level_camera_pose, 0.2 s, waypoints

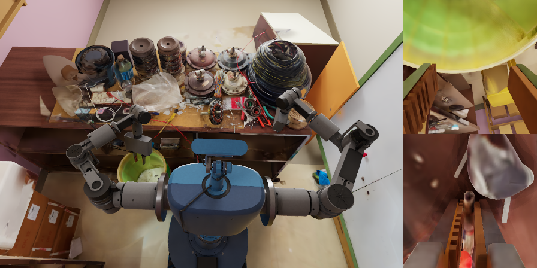R 406 1118 650, -2 100 2, -32 1 -95, 6. L -321 1153 459, -7 86 -51, 93 -13 -35, 40. Camera 1131, 0 88 47, 100 0 0
R602779413498600502468501405006 L420788365493586449593487465040

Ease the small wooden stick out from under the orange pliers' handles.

R605779410497600502468501405000 L420788365493586449593486465040
